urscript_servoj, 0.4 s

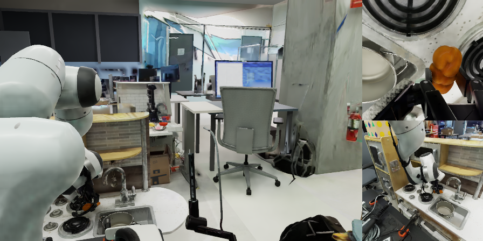R joints -3 63 -1 -91 -42 171 86, 707 -14 113, 30 -12 -95, 73 67 15, 39. Camera -366 -193 719, 95 -21 -22, -21 -98 0
servoj([-0.0581, 1.1060, -0.0126, -1.5940, -0.7311, 2.9860, 1.4956])
rq_move(143)

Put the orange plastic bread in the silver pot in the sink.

servoj([-0.0383, 1.0384, -0.0333, -1.6792, -0.7391, 2.9911, 1.5222])
rq_move(255)
